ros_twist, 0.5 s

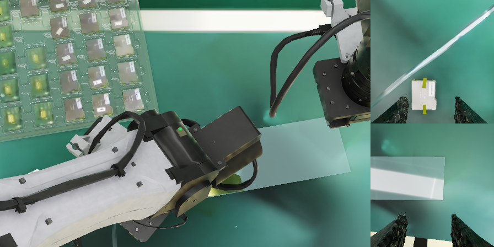R 264 -220 112, -2 -1 -100, 16 -99 0, 41. L 191 22 27, 17 18 -97, 77 -64 2, 43. Camera -7 3 854, 33 -4 -94, -2 -100 4

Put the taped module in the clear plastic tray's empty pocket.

right_twist: {linear: {x: 0.000, y: 0.000, z: 0.000}, angular: {x: 0.00, y: 0.00, z: 0.00}}
right_gripper: {position: 0.042}
left_twist: {linear: {x: -0.002, y: 0.000, z: -0.001}, angular: {x: -0.02, y: -0.01, z: 0.00}}
left_gripper: {position: 0.044}
